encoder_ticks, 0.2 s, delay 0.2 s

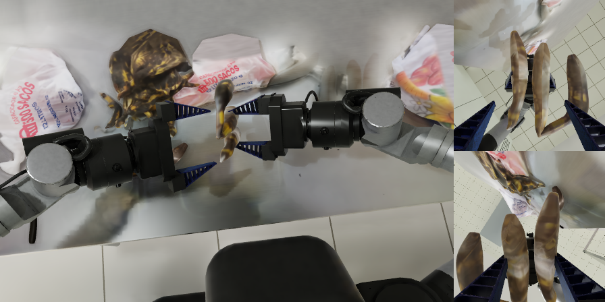R joints 108 -139 -107 -113 -171 26 -38, 386 -19 166, 23 90 -36, -84 0 -55, 63. L joints 106 128 108 -122 172 26 33, 360 33 204, 23 -91 -36, 84 0 54, 103. Camera 142 23 934, 25 -3 -97, -12 -99 0
3281,464,826,766,97,2345,1616,63,3250,3508,3276,662,4010,2340,2427,103

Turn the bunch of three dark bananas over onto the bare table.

3281,464,826,766,97,2345,1616,53,3267,3523,3283,673,4033,2341,2461,96
